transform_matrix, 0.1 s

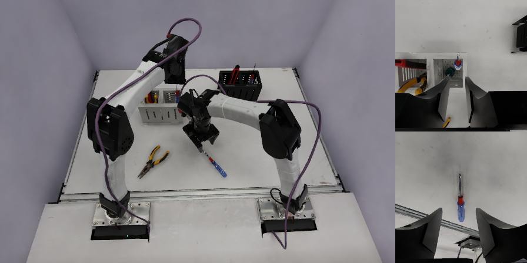R 243 -11 82, 5 4 -100, 57 -82 -1, 56. L 468 102 227, 70 -2 -72, -3 -100 0, 24. Camera -172 47 858, 53 -3 -85, -3 -100 2
right matrix: 0.821 0.568 0.050 0.243 0.567 -0.823 0.042 -0.011 0.065 -0.006 -0.998 0.082; gripper: 0.056
left matrix: 0.718 -0.025 0.695 0.468 -0.021 -1.000 -0.015 0.102 0.695 -0.003 -0.719 0.227; gripper: 0.024

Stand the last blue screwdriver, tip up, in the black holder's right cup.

right matrix: 0.809 0.588 -0.007 0.233 0.588 -0.809 -0.006 -0.020 -0.009 0.000 -1.000 0.075
left matrix: 0.717 -0.027 0.696 0.468 -0.022 -1.000 -0.016 0.102 0.696 -0.004 -0.718 0.227
